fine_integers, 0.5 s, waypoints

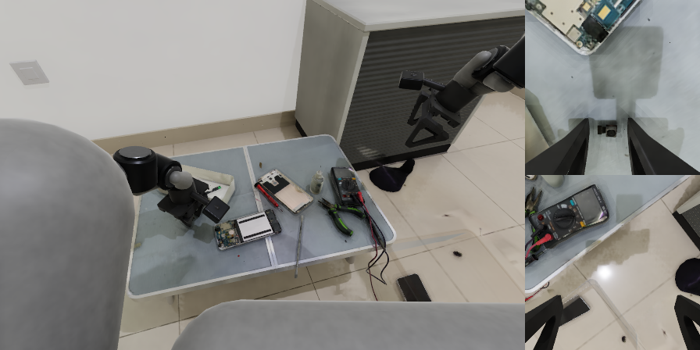R 561 -283 176, 15 35 -92, 92 -39 1, 89. L 426 239 12, -1 0 -100, -89 46 0, 31. Base. Camera 63 60 543, 69 1 -72, 1 -100 0
56106,-28294,17612,-24102,-15960,-4829,8900,42613,23891,1191,16240,-26833,-30,3072,0,0,0

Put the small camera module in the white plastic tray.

56133,-28300,17642,-24103,-15956,-4843,8903,42580,23972,1201,16242,-26834,-79,0,-12,-2,4
